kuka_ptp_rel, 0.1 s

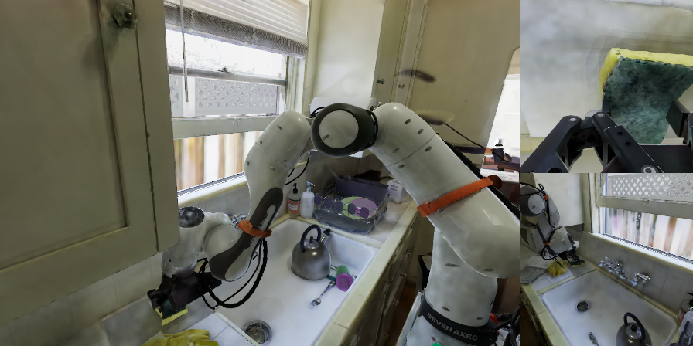R joints 17 45 12 -103 -55 159 75, 605 353 39, 34 2 -94, 2 100 3, 55. Camera 14 626 626, 65 -71 -29, -73 -68 3

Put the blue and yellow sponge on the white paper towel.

PTP_REL {A1 0.17, A2 0.33, A3 -0.20, A4 0.22, A5 -0.12, A6 0.13, A7 0.21}
GRIP(15.1)
